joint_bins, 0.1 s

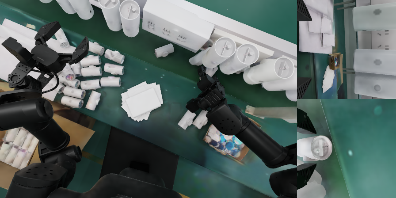R joints -42 -54 70 -111 72 7 73, 516 -225 18, 63 -19 -76, 43 89 13, 63. L joints 3 13 34 -144 7 62 -43, 485 342 264, 94 -25 -25, -26 -97 -2, 108. Camera 264 29 764, 7 2 -100, 23 -97 0

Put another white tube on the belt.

127 123 126 117 126 129 136 152 128 128 128 128 128 128 128 255
